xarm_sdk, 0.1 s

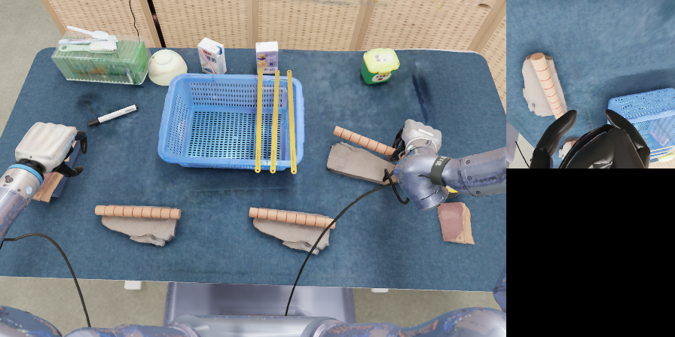R 447 -327 71, 17 52 -84, 89 -44 -9, 21, tips -28 98 108, -49 117 133, -46 76 90, -56 72 72, -63 75 50. L 386 385 160, 12 -43 -89, 98 -10 18, 30, tips 22 95 113, 47 120 135, 39 78 83, 46 78 64, 56 80 46. Camera 18 2 826, 46 1 -89, 0 -100 -2
right.set_servo_cartesian([447.0, -327.3, 71.1, -174.0, -32.5, 60.4])
right.set_gripper_position(187)
right.move_thumb(-27.7, 98.2, 108.4)
right.move_index(-49.1, 116.9, 133.0)
right.move_middle(-45.8, 75.7, 89.8)
right.move_ring(-56.0, 72.3, 72.1)
right.move_little(-63.4, 74.6, 50.5)
left.set_servo_cartesian([386.2, 385.0, 160.2, 168.7, 24.3, 79.4])
left.set_gripper_position(270)
left.move_thumb(22.2, 94.5, 112.7)
left.move_index(46.6, 120.2, 134.9)
left.move_middle(38.6, 78.4, 82.5)
left.move_ring(46.3, 78.4, 63.6)
left.move_little(56.3, 80.3, 46.3)

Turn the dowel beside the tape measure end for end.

right.set_servo_cartesian([453.0, -334.2, 59.4, -177.7, -32.8, 72.2])
right.set_gripper_position(33)
right.move_thumb(-28.0, 98.0, 108.9)
right.move_index(-49.2, 117.1, 133.1)
left.set_servo_cartesian([386.1, 384.8, 160.0, 168.7, 24.2, 79.4])
left.set_gripper_position(317)
left.move_thumb(21.8, 95.0, 111.8)
left.move_index(46.6, 120.0, 134.9)
